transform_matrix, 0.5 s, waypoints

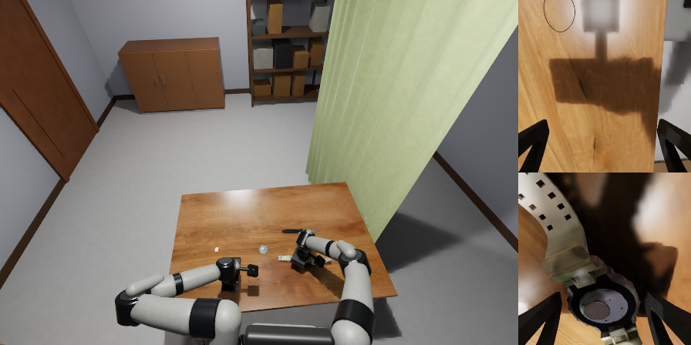R 446 -123 16, 6 1 -100, -87 49 -5, 68. L 299 185 125, -2 0 -100, -100 -1 2, 89. Camera -118 49 1195, 70 3 -71, 3 -100 -1
right matrix: -0.484 -0.873 0.057 0.446 -0.874 0.485 0.006 -0.123 -0.033 -0.047 -0.998 0.016; gripper: 0.068
left matrix: 0.013 -1.000 -0.017 0.299 -1.000 -0.013 0.005 0.185 -0.005 0.017 -1.000 0.125; gripper: 0.089

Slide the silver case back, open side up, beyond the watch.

right matrix: -0.536 -0.842 0.053 0.448 -0.843 0.538 0.008 -0.117 -0.035 -0.040 -0.999 0.064
left matrix: 0.013 -1.000 -0.017 0.301 -1.000 -0.013 0.005 0.184 -0.005 0.017 -1.000 0.125
